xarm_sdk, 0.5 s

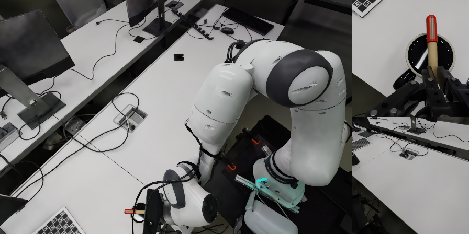R 244 507 122, 42 44 -80, 72 -70 0, 11. Camera 138 455 929, 39 -35 -85, -67 -74 0
arm.set_servo_cartesian([244.1, 506.8, 122.2, -179.7, -37.1, 45.8])
arm.set_gripper_position(111)

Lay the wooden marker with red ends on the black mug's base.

arm.set_servo_cartesian([244.4, 509.6, 115.5, -179.9, -37.2, 45.6])
arm.set_gripper_position(3)
